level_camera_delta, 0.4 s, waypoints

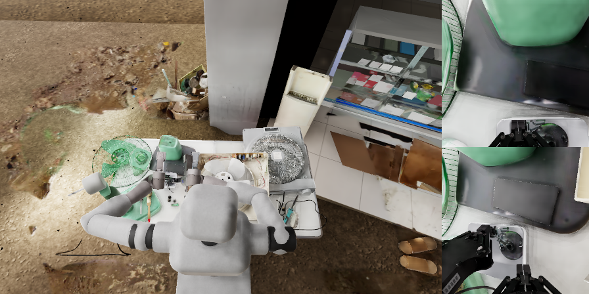R -249 1306 542, -49 83 25, 86 50 3, 1. L -335 1326 589, -10 88 47, 99 11 1, 0. Camera 1347, 1 86 51, 100 -1 0

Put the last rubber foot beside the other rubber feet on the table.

R500500500500500500499 L508504499504501493500
